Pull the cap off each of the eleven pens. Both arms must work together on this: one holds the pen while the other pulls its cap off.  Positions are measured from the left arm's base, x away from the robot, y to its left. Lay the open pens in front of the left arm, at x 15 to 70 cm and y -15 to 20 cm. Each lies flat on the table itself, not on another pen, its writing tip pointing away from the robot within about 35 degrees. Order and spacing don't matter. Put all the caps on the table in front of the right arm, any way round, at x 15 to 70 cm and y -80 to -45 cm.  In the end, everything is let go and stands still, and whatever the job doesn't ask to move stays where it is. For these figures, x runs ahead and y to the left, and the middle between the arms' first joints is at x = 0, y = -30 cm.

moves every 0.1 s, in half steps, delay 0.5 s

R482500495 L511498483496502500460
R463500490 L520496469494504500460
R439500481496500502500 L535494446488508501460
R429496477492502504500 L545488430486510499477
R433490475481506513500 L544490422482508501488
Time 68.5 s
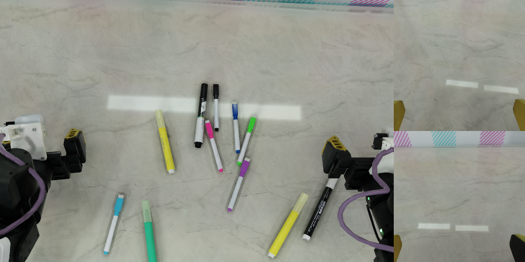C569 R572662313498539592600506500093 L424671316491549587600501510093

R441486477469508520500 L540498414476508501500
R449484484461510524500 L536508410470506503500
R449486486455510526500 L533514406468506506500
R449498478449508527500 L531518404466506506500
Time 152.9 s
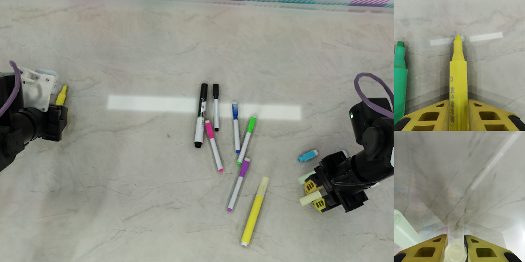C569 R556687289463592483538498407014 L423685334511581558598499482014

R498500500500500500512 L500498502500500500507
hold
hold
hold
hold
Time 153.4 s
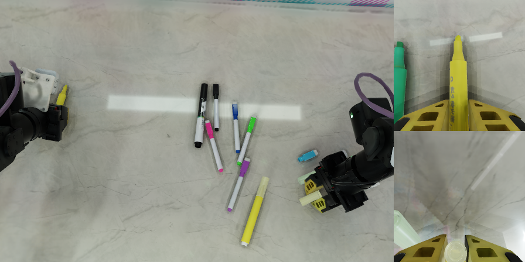C569 R556687289464592483538498407020 L423685334512581558598498482019

R500486500 L500484502
R500474500 L500468502
R498448500 L506440500
R498424500 L512414495
R492400502502494506500 L529398489502496500500
R488386503506490510500 L543392484504492500500
R476390497507486512500 L565410475502490500500
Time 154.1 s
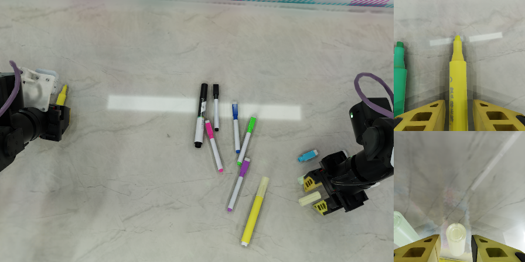C569 R556687289464592484537498407026 L423685335512581558598498482023

R464402492507484514500 L574434466498486502500
R461426488505486514500 L574454462496482502509
R459440488505486514500 L570462464496478502509
R472450493505490512500 L566464467500474504506
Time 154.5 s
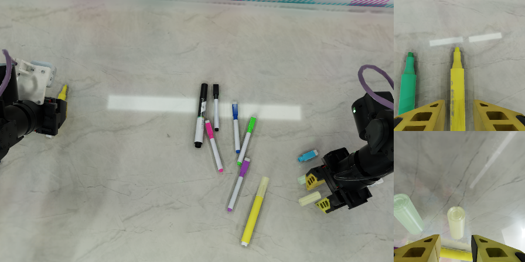C569 R556681289464591482538496407026 L424676335512580558598498482023

R480452499508492510500 L565464469502472504500
R486456501508494510500 L565462473504472504500
R486458501508494508500 L565462475506472504500
R486458501508494508500 L563462477506472504500
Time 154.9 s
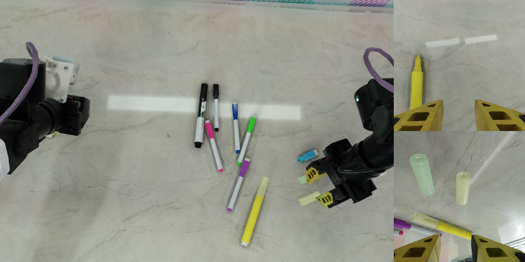C569 R553673289462591480541497409026 L439670331513581558598497482029

R486458501508494508500 L563472473504470504500
R488462503508494508500 L561480471502470504500
R492474500506496506500 L559492469500470506500
R496488498 L556504467498470508500
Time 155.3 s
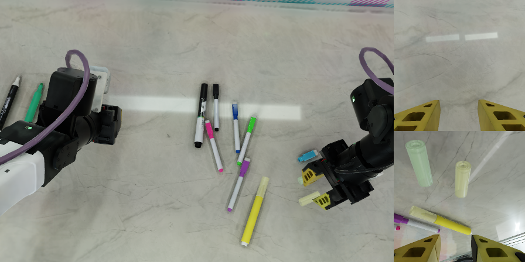C569 R552672289462590479542497409026 L453669326509582557599497488032

L554506465496470510500
L554502467498472510500
L554498467498472510500
R500504502 L552500465498472510500
